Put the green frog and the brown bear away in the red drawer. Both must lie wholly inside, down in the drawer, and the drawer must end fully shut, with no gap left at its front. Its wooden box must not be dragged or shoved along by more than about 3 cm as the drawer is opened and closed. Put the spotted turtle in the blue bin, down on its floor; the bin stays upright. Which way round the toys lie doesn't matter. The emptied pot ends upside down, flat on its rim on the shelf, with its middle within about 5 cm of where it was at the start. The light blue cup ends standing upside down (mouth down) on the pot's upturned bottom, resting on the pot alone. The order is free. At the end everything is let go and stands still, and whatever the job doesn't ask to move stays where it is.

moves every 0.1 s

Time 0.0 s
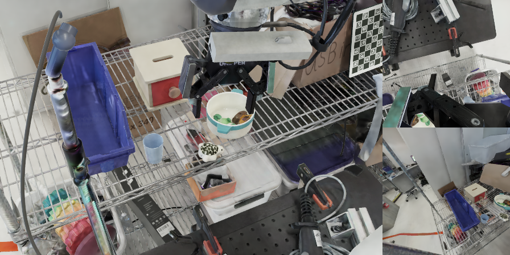C547 R509633384493598481403489478089e572527299

R500510508501493500500
R500520516502485500500
R500538531504472500500
R500553543505462500500
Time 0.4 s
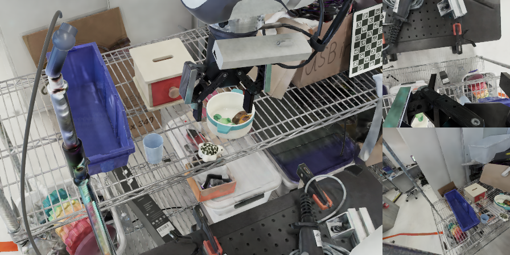C547 R509637387495598482406489467089e571527302

R499565552505455500500
R498570558505451499500
R497572562505449500490
R495572563505448500490
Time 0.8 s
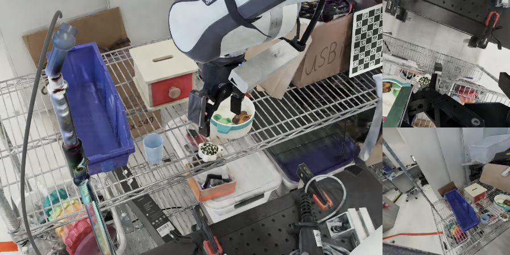C547 R510658402502599489436493423083e561528323

R495571564504447502492
R495571564504447503500
R496568564504449504500
R498566563504451504500
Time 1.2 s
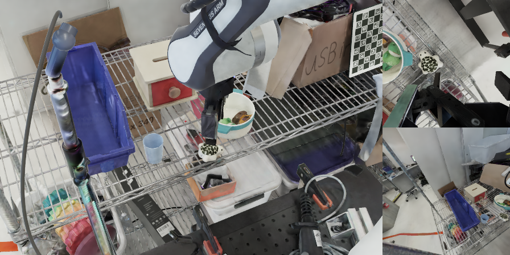C547 R509679417503600495483496402079e551535344

R499558557504457504500
R498550551504462503500
R496538540503470503500
R494527532502477503500
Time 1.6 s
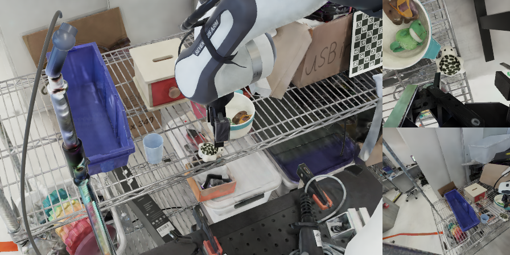C547 R510694429502600498519498402079e548544358

R493515522502485502500
R494506516502491502500
R495500511502495502500
R497498508502497501500
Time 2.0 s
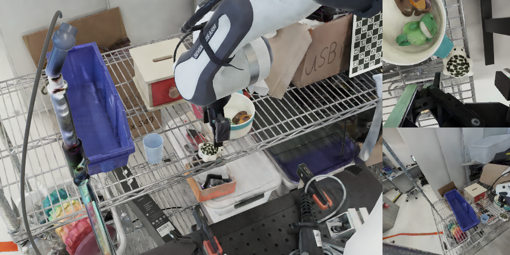C547 R509697432501600499527498404079e547548362

R498498507501497501500
R499498507501498501500
R499499506
R500500504
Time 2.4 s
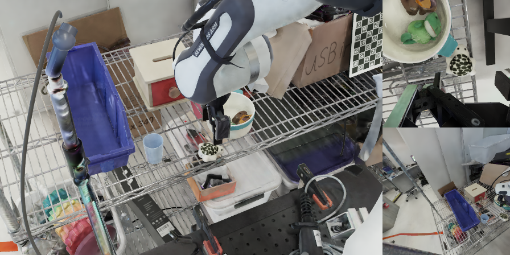C547 R509696434501600500528500404079e548548363

R500501502
hold
hold
hold
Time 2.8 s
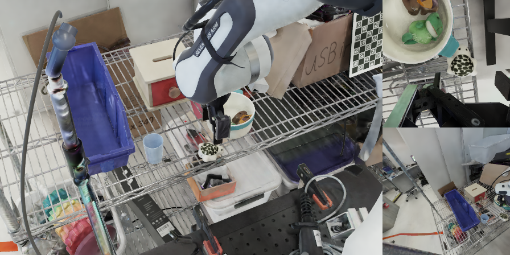C547 R509696434500600500529500404079e548548363

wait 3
R498513499500498500500
R496527499500496500500
R496539499500496500500
R496547499500497500500
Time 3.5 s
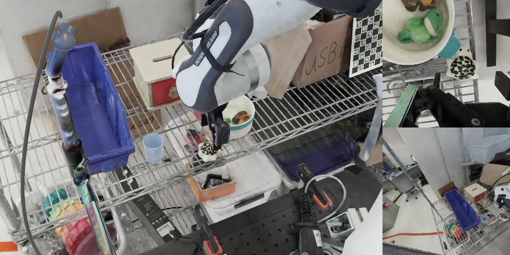C547 R508703433500600500531500405079e547551366

R497544501
R498539502
R499524504
R501512505
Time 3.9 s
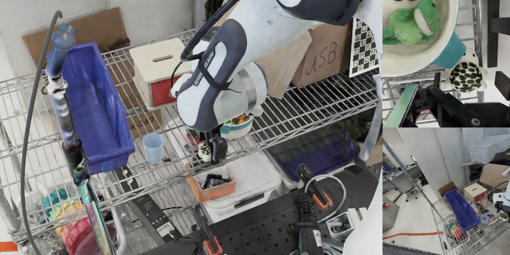C547 R507714433499600499533499406079e545558372

R501503505
R502499504
R503498503
R503499502
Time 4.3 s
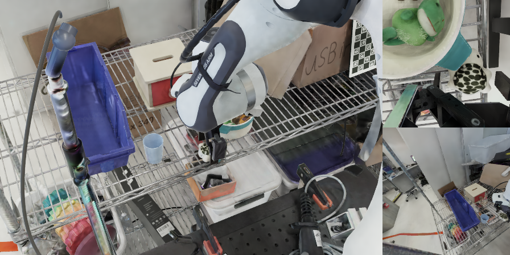C547 R507714434499600500533500406079e544559373

R503499501
hold
hold
hold
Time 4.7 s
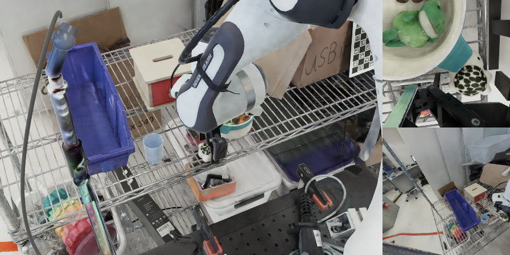C547 R507714434500600500533500406079e543559372

hold
hold
hold
hold
hold
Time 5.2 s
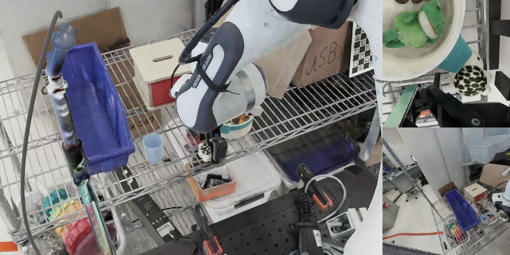C547 R507714434500600500533500406079e543559372

R500499499500500500460
R500499499500500500460
R500499499500500500460
R500499499500500500460
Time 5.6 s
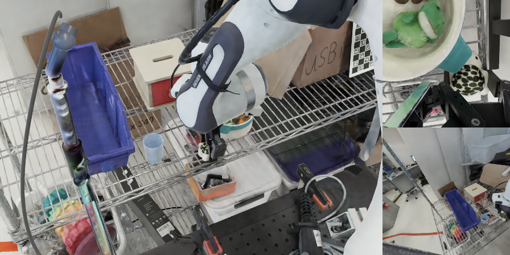C547 R507714434500600500533500405054e543559372

R500499499500500500460
R500500498500500500460
R500500498500500500460
R500500498500500500460
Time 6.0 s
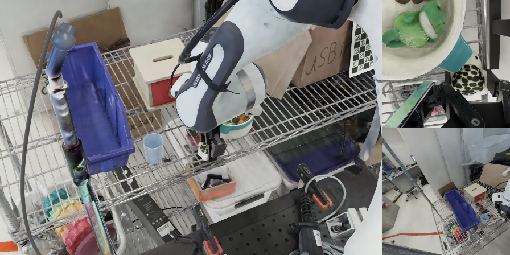C547 R507714434500600500532500405052e543559372

hold
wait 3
R500484495
R499468491
R482450493
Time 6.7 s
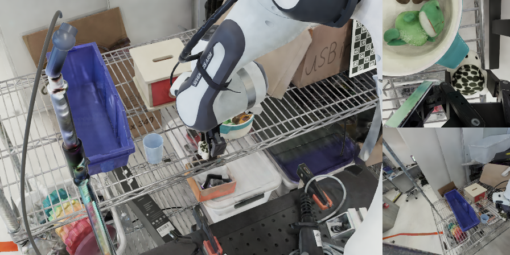C547 R507711434500600501532501405052e544557370

R465436495
R448429500
R439429503498499500490
R431436508
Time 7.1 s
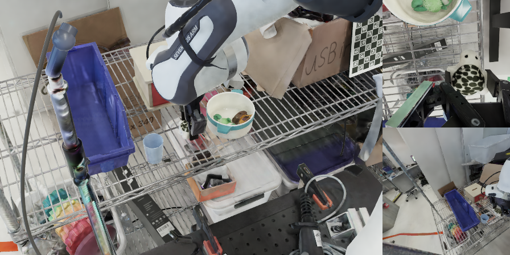C547 R493691434501600502534502406052e543548361

R427445511
R420459513
R415470514497501501490
R410484515497500501490
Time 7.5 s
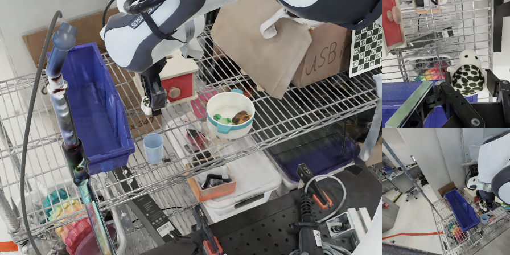C547 R474676436502600503535503406052e539547358

R406496517496500501490
R412507518496500501490
R418514520496501501490
R435517519497501501490
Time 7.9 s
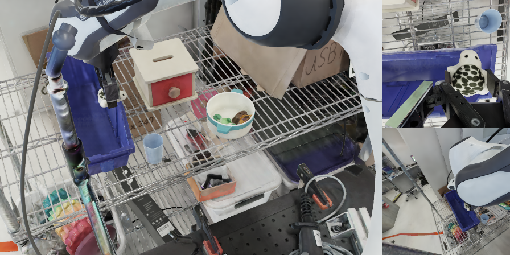C547 R450672438501600503535502406052e529556361

R449516518497501501490
R468513515
R481510512
R490507509
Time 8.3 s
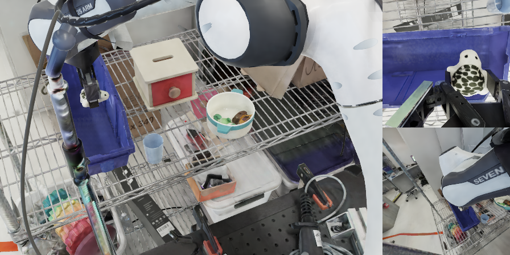C547 R439675441501600502535501406052e522566365

R493505506
R493503505
R493500504
R495497503
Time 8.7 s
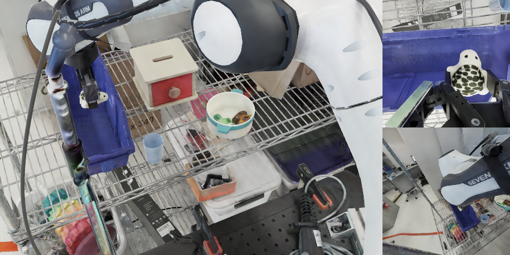C547 R438677442501600501534500406052e521569366

R497497501
R499497500
R501498499
R502499498
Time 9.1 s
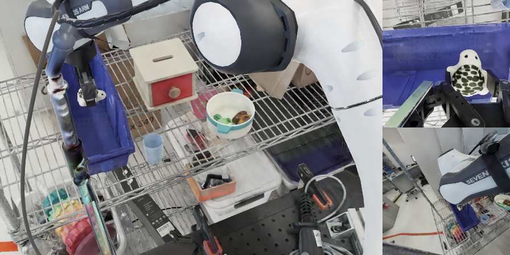C547 R437676443501600501534500406052e521570366

R502500498
R502500498
R502500498
R501500498
R501500497
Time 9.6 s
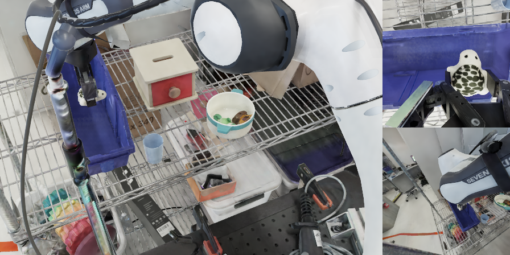C547 R437676443501600501534500406052e521570367

R501500497
R501500498
R501500498
hold
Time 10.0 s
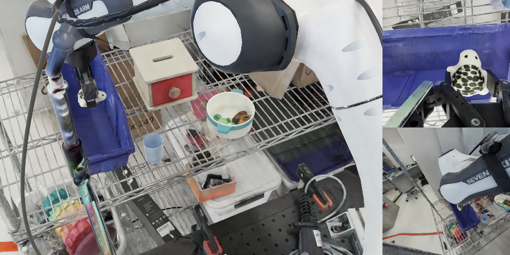C547 R437677442501600500535500406052e521570367

hold
R501498500
R501498500
R499511499
R497525498
R495542499
R494555501
R493565503
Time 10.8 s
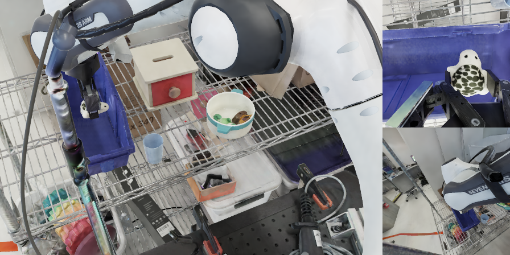C547 R438684440501600499535498406052e520572367

R493569505
R494567507
R494562510503500500490
R493550512504499500490
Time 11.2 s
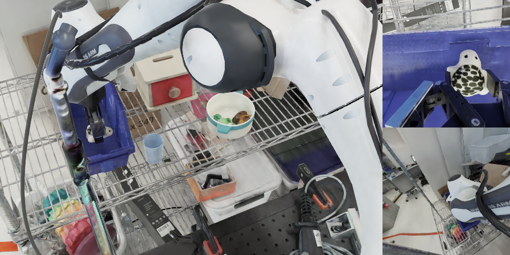C547 R438702438500600496534497406052e518581370

R492540514504499499490
R491526514504499499490
R491515514505499499490
R492509513505499499490
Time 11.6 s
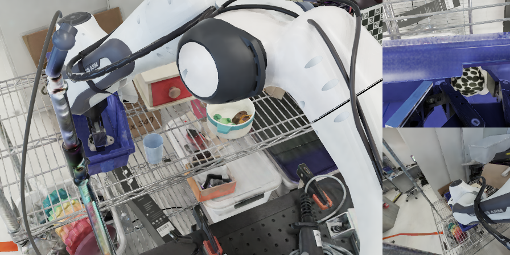C547 R438711438499600496534497406052e517587372

R493506512505499499490
R494506512505499498490
R495507511504499498490
R495507509504499499490
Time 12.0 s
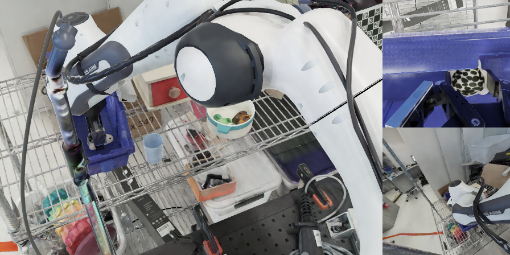C547 R437711440500600498535498406052e516588372

R496506507
R498503505
R499501503
R500499502
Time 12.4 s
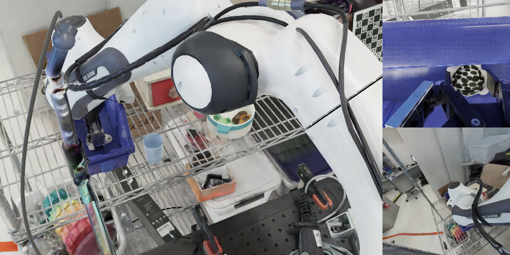C547 R436713442500600500536500407052e515591372

hold
R501499499
R501499498
R501499498
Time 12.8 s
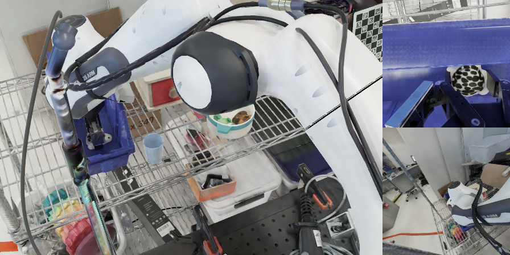C547 R436713442500600501535500406052e515591372

R501499498
R501499498
R501499498
R501499498
R501499498
R501499498499500500516
R501499498499500500516
R501499498499500500516
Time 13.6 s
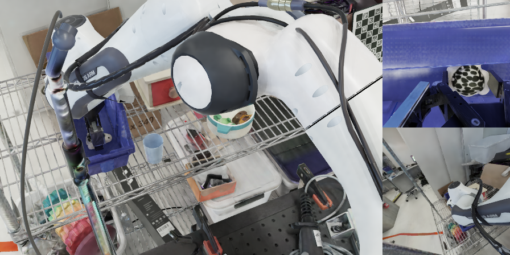C547 R436713442500600501535500406063e515591372

R501499498499500500510
R501499498
R501499498
R501499499
R501499499
R501499499
R501499499
R501499499
R505483495
R508467491
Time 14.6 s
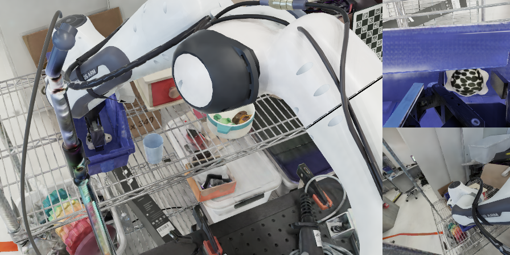C547 R436712442500600500535500406069e516589371

R508443491
R507424493
R510416497500503500500
R513415501500506501500
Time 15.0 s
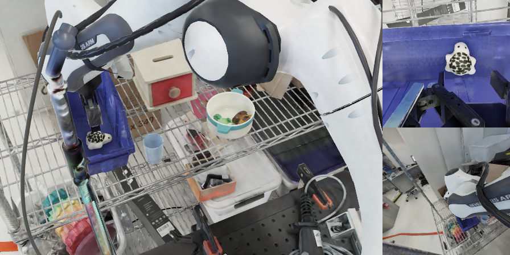C547 R437691442499600501534501406069e520576369

R529430509499521506500
R543445516498534511500
R559462523498544515500
R568473529499548517500
